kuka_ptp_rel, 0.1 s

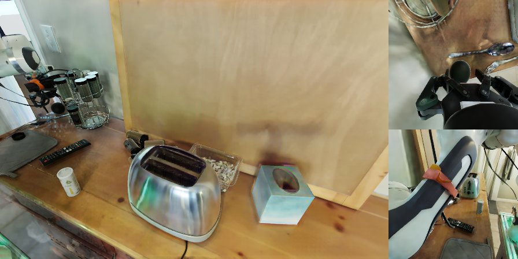R joints 27 36 16 -94 -20 129 -17, 538 442 32, 11 -5 -99, -94 32 -12, 80. Camera 81 -555 536, 74 34 -57, 45 -89 5

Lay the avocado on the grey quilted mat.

PTP_REL {A1 -0.25, A2 0.00, A3 0.28, A4 -0.13, A5 -0.24, A6 0.11, A7 0.12}
GRIP(59.2)
